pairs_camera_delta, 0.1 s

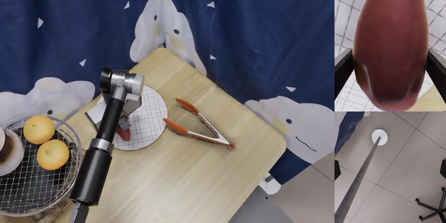R 429 -186 782, 5 49 87, 19 -86 47, 82. L -154 38 892, -7 38 92, -78 56 -29, 53. Camera 868, 0 -46 -89

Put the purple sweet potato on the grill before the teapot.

R: position x=+0 y=+0 z=+0 rotation rx=+0.0 ry=+0.0 rz=+0.1 | L: position x=+0 y=+0 z=+0 grip=-6
